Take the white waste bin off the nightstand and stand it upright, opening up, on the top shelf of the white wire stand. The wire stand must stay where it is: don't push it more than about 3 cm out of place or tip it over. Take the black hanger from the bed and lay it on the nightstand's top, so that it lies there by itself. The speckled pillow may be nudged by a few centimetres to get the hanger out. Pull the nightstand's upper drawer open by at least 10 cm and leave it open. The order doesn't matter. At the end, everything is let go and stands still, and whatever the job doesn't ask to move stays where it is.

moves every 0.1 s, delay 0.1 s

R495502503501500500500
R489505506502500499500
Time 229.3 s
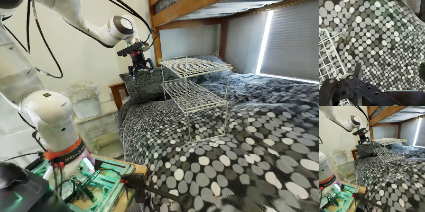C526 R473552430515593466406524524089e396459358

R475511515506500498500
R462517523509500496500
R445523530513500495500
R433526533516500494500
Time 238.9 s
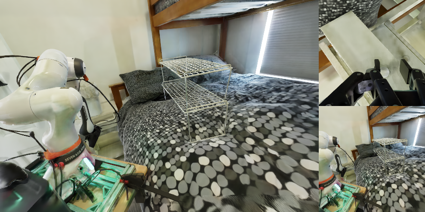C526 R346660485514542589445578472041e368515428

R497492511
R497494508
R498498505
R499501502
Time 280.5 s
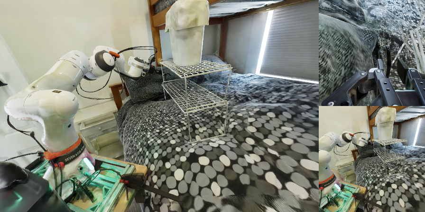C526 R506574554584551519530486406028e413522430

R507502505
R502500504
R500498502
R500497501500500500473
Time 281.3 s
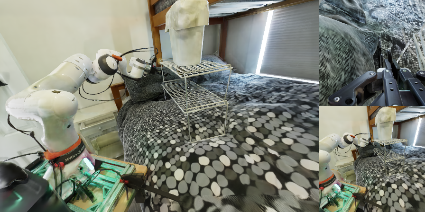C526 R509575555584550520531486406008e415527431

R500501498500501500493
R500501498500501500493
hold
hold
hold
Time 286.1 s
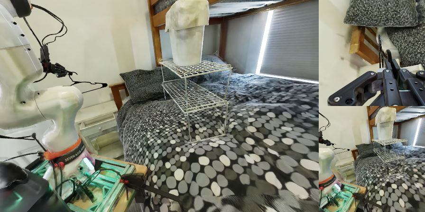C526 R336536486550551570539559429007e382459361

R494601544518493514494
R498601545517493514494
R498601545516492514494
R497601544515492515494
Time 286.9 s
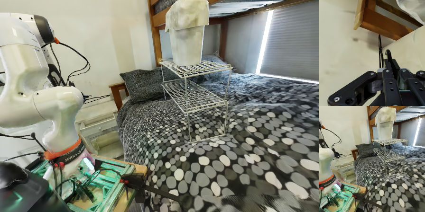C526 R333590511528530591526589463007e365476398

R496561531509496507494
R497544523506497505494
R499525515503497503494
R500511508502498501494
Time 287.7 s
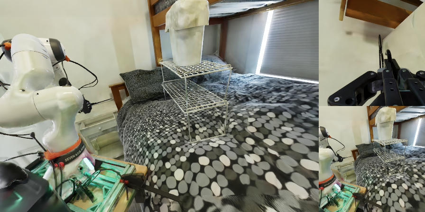C526 R331609521523522595518595474007e358493413

R503504498
R502503497
R501502497
R500501496
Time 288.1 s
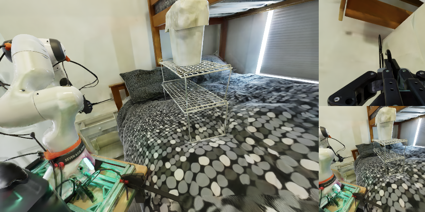C526 R332610522523521595519595474007e358494413

R499500497
R500499497
R500499498
R501498499
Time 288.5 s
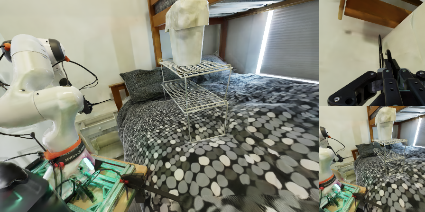C526 R331611521522521595519595474007e358494413

R501498500
R501497500
R500497500
R500497499
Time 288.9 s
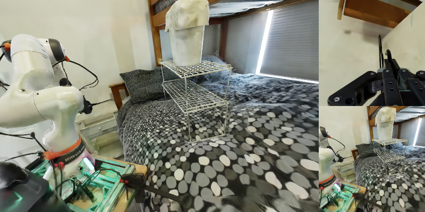C526 R331611521522522595519595474007e358494413

R500498499
hold
hold
hold
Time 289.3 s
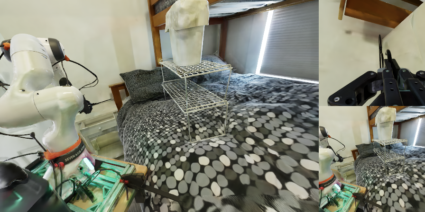C526 R331610521522522595519595474007e358493412

hold
R501508501500500502494
R501515502501500503494
R503528503502500506494
R504541505504500509494
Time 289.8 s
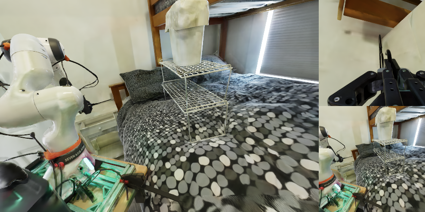C526 R331611520521522595517595474007e358494413

R504545507504500509494
R503545509505501508494
R501539511504502506494
R499536512503502505494
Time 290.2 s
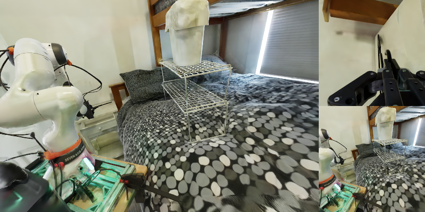C526 R333621519519522596509597476007e356499416

R499533511503502504494
R499531510503501503493
R499525509502501502493
R499519508
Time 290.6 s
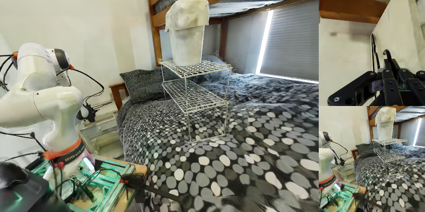C526 R333628520519521596505597477007e355505419

R500513508
R500510508
R500509507502501500514
R500508506502501500509
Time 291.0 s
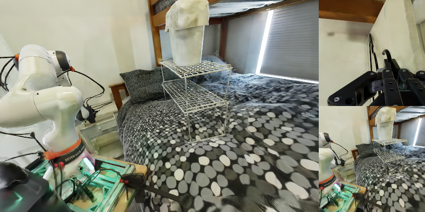C526 R333630521519521596505597478007e354507419

R500506504501501500509
R499503502
hold
R498498500
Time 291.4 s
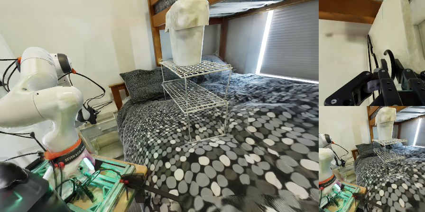C526 R333632522520520596505598479017e354510421

R499497499
R500498498
R501498498
R501498498
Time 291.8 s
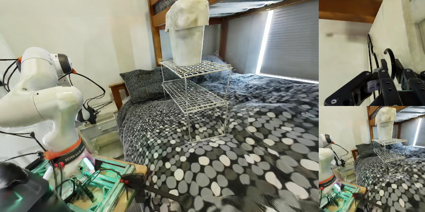C526 R332632523520520596504598479017e354511421

R501498498
R501498498
R501498498
R501498498
R501498498
R500498492
R498497485498500500500
R496495477496500501500
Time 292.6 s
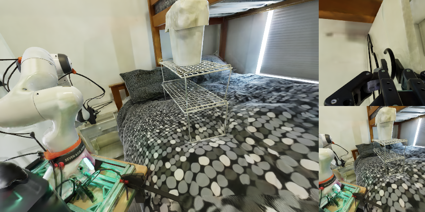C526 R332632522519520596505598478017e354510421

R496492471495500502500
R496477467491501504500
R497464465488503506500
R497444461483503508540
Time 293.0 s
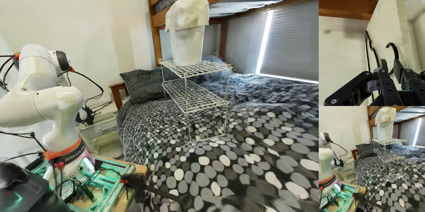C526 R330630515518525595503596474017e355504418

R497428458481503509540
R499424458481503509540
R501427458482503509540
R503445464486502507540
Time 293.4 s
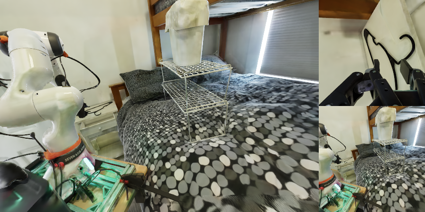C526 R327612506518542589495591458043e363485407

R504462471489502505540
R504482480493501503533
R503495487495501502523
R502502492496501502514
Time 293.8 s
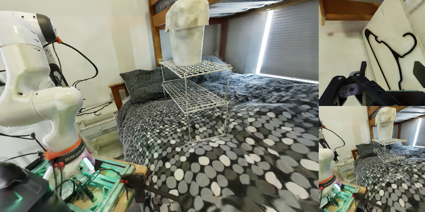C526 R327599499517550585492587451079e369473396

R500504495497502502505
R499503497497502502500
R499502498497502502500
R498501499498501502500
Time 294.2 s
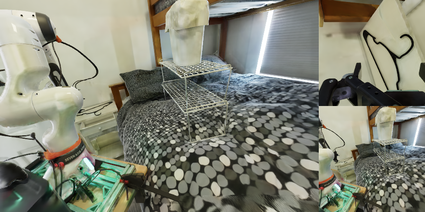C526 R328600498517552584491586449089e370473395

hold
R499499502
R499499502
R500500502
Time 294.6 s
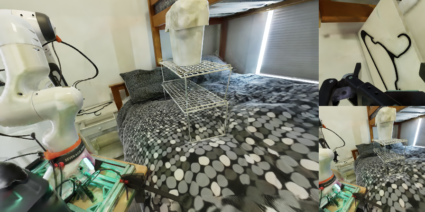C526 R328600497517553583490585448089e370473395

R499500502
R500500502
hold
hold
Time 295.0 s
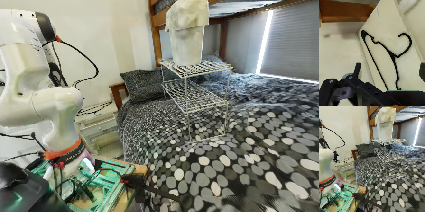C526 R328599497517553583489585448089e370473395

hold
hold
hold
hold
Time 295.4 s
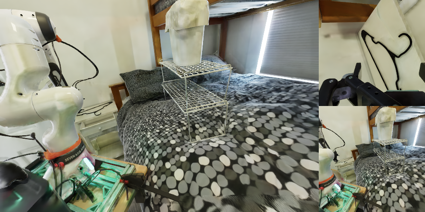C526 R328599497517553583489585448089e370473395

hold
hold
hold
hold
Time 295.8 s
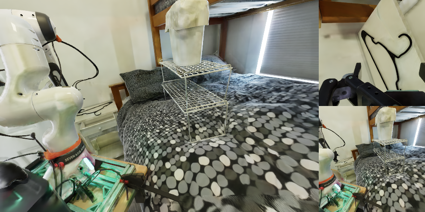C526 R328599497517553583489585448089e370473395

done
